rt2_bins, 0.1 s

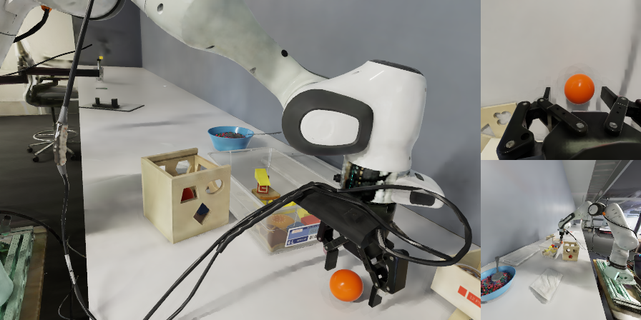R 585 -337 27, 0 0 -100, -9 100 0, 88. Camera 224 -638 390, 42 84 -34, 90 -43 5

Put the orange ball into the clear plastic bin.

0 128 128 128 128 128 128 0
